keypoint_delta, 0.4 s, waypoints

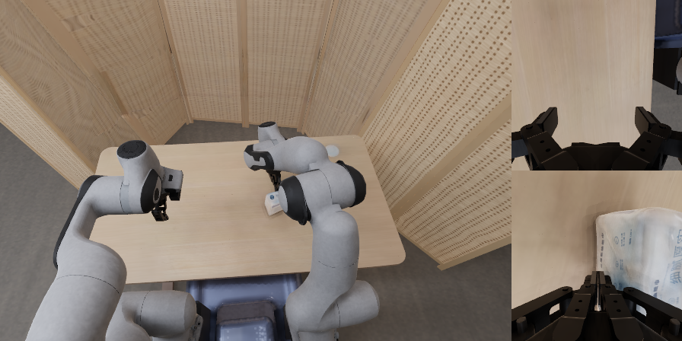R 97 1121 605, 16 91 -38, 37 -41 -83, 1. L -304 869 402, -1 100 0, 1 0 -100, 85. Camera 1175, 0 85 53, 100 0 0

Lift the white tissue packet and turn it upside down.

R512438506447518547481498477
